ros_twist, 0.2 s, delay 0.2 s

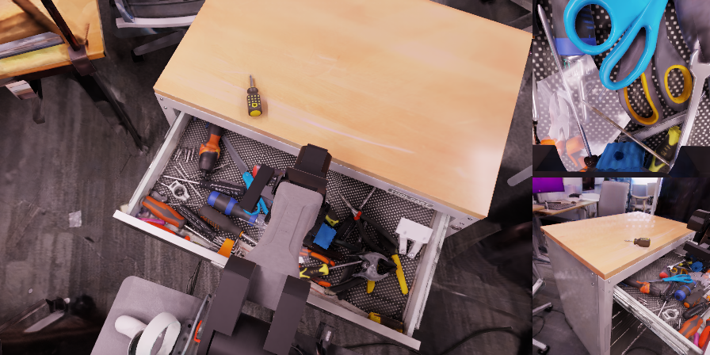R 368 0 -84, 7 0 -100, 100 -2 7, 37. Camera 148 1 763, 31 16 -94, 45 -89 0

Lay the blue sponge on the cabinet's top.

twist: {linear: {x: 0.074, y: -0.002, z: 0.243}, angular: {x: -0.13, y: -0.21, z: 0.14}}
gripper: {position: 0.032}
